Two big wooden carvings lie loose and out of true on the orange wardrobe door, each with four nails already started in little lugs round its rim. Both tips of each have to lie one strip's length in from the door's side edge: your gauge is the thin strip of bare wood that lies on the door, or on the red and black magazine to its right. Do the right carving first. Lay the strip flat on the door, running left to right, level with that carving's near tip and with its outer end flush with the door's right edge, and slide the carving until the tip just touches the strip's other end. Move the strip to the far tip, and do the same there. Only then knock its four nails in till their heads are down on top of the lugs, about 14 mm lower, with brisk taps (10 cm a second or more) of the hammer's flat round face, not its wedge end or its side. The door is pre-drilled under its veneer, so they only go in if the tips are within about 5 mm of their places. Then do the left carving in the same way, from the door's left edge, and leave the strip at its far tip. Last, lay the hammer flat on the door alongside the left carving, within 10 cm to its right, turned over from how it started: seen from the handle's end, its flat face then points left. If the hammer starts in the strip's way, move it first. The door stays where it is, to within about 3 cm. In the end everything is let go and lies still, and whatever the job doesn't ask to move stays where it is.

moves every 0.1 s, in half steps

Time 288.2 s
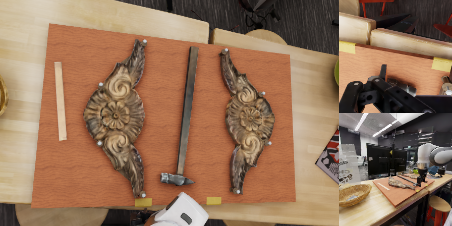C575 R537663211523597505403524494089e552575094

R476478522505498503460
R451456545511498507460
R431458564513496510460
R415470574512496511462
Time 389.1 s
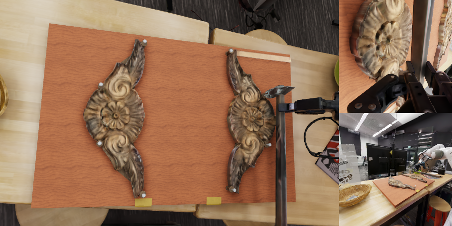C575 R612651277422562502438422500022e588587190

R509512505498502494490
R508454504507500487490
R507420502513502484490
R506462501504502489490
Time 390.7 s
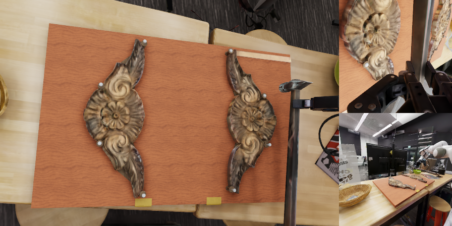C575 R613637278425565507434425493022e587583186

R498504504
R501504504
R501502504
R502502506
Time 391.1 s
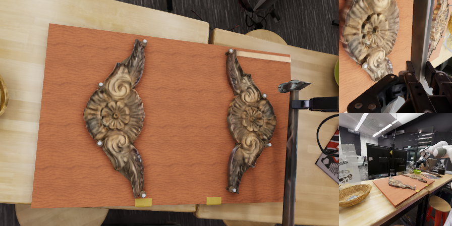C575 R613637277423564508436424493022e587583185

R502502506
R502502506
R501500504
hold
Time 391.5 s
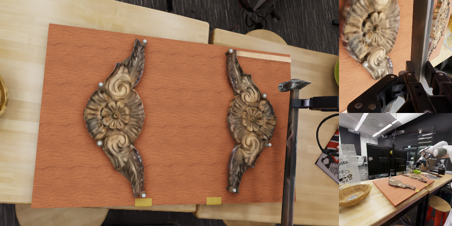C575 R613637278424564509436424493022e588583185

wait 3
R500500469500496500490
R502498439500492500490
R502498411500488500490
R501494409497488500490
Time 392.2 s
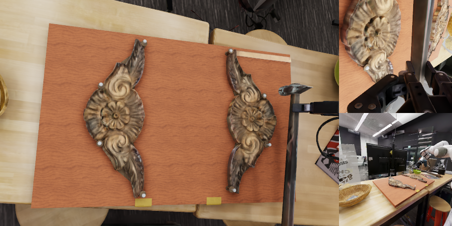C575 R614638274423563508436423491022e587582183

R497492394496484498490
R493490387496482498490
R492492378496482498490
R493492393496484498490
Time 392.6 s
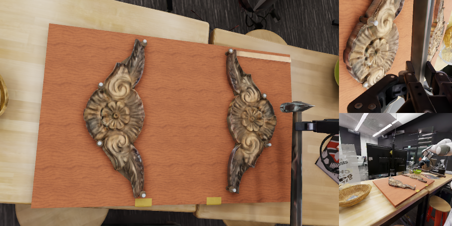C575 R615638262423563504437423487022e586578179

R494492400496486498490
R491492409496486498490
R492494417496486498490
R492494424496488498490
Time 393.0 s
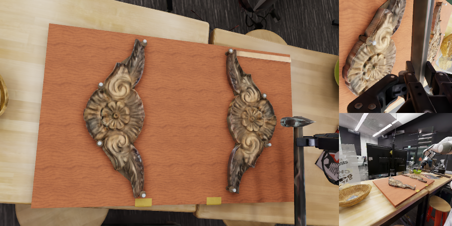C575 R615638254423563501437424485022e584575175

R493494431496488498490
R495492437496490498490
R495492440496490498490
R496492444496490498490
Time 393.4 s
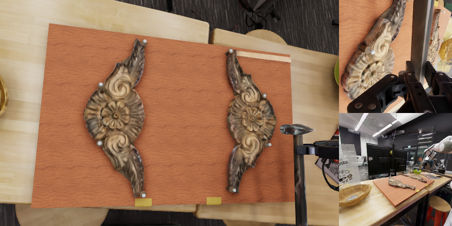C575 R614638249423563499438424483022e583573173

R496492444496490498490
R497490446496492498490
R498490450496492498490
R498490456496492498490
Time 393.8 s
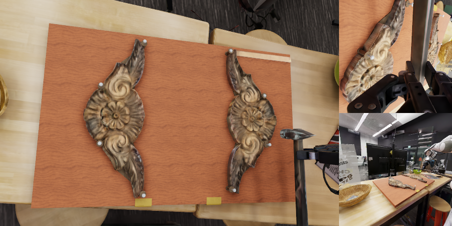C575 R614638246423563499438424482022e582572172

R497492461496492498490
R497492464496494498490
R498492466496494498490
R498492466496494498490
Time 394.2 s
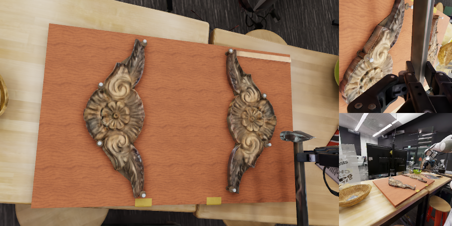C575 R614637244423564497438424482022e581572171

R497492471497494500490
R498494481
R498498491
hold
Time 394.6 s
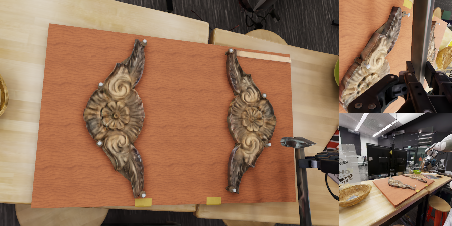C575 R614636241423564495438424481022e581571170

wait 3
R501502504
R501500504
R503518497492500491490
R504534492488502482490
R505562496484502487490
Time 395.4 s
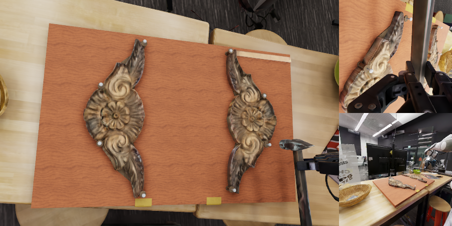C575 R614638240424565493437425482022e580571170

R504580505481504495490
R503594510481504505490
R510606515479504509490
R514584517484504505490
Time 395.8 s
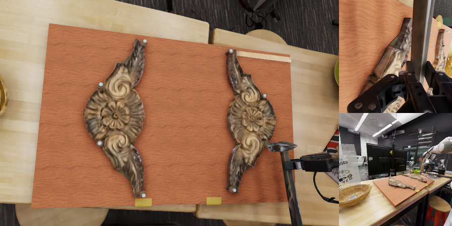C575 R614650239423563487438422489022e582573174

R510534515496504498490
R509482514507504489490
R507440512515504483490
R503414507518504481490
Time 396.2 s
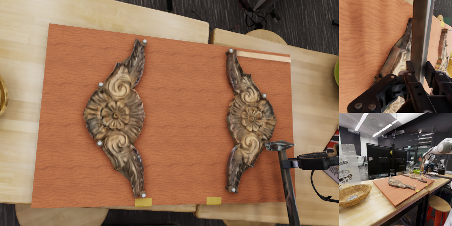C575 R614652240424563487438423490022e583574175

R502458506508502488490
R502516506497502497490
R505572509487504506490
R506606513480504511490
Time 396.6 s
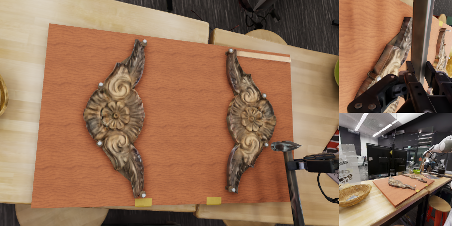C575 R614648239425565488436424488022e581572172

R508590517483504508490
R507518518498502504490
R505442519513502500490
R506394523523504497490
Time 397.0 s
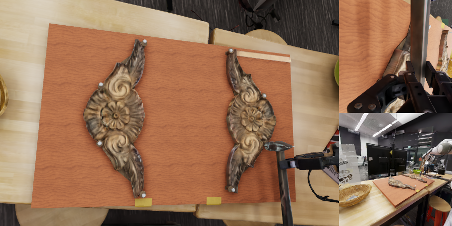C575 R614653239423563486438422489022e583575175

R498360520530504499490
R496384514524506501490
R498424510515506503490
R498466510509504505490
